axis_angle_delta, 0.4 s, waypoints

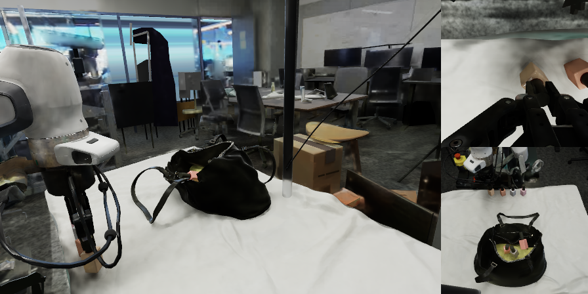R 321 25 82, 0 1 -100, -2 100 1, 17. Camera 322 -468 395, 51 80 -32, 83 -55 -5

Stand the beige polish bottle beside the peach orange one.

position: -0.6 0.7 -1.0; rotation: -0.17 0.30 -0.94 1.4; gripper: 0.0
